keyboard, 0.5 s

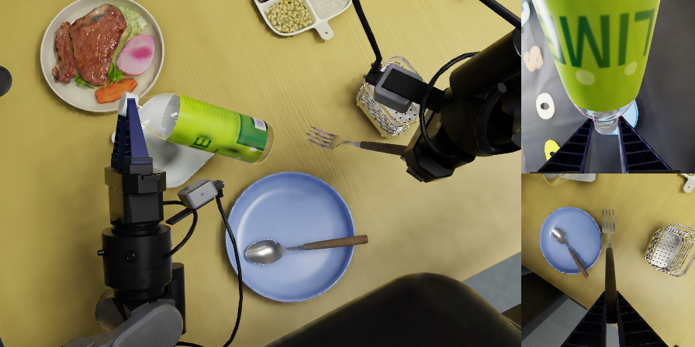R 193 784 168, -30 95 -1, 51 16 85, 13. L -165 743 219, 2 -27 96, -46 85 25, 29. Camera 1008, 0 98 18, 100 0 0

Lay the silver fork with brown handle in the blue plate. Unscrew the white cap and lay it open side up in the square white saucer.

R> a22 f43 s21 i4 q12 j10 x13 L> a2 f40 s8 k7 e3 l18 x29
